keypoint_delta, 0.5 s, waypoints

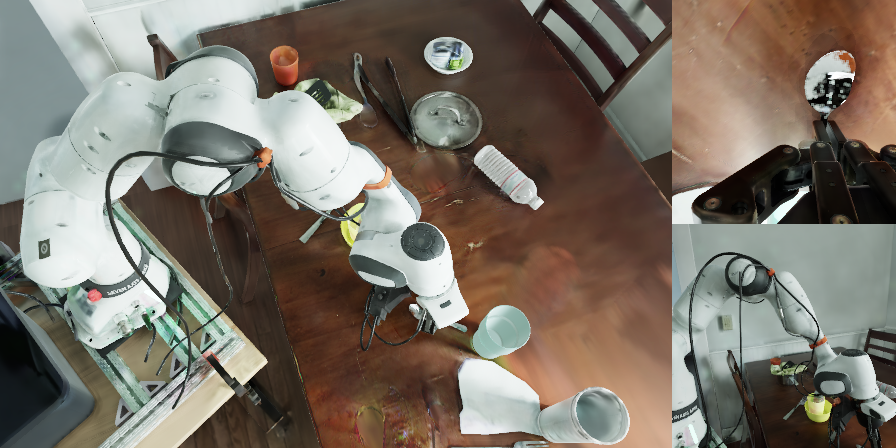R 226 1065 302, 24 97 -9, 35 0 94, 6. Camera 1088, 0 90 44, 100 0 0

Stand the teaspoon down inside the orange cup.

R459391595471508527470506514
